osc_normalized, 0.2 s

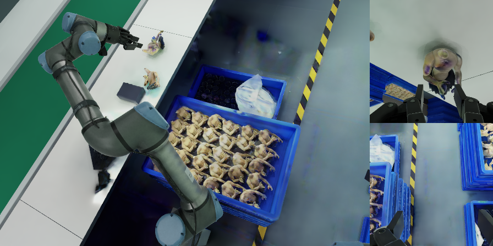R 371 -312 1012, 47 0 -88, 1 -100 0, 88. L 671 688 935, 46 -42 -78, 65 76 -3, 40. Camera 77 -2 1803, 30 33 -89, 39 -90 -20

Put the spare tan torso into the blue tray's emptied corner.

[0.000, 0.000, 0.000, 0.000, 0.000, 0.000, -1.00, -0.096, -0.061, 0.019, 0.116, -0.009, -0.314, 0.08]
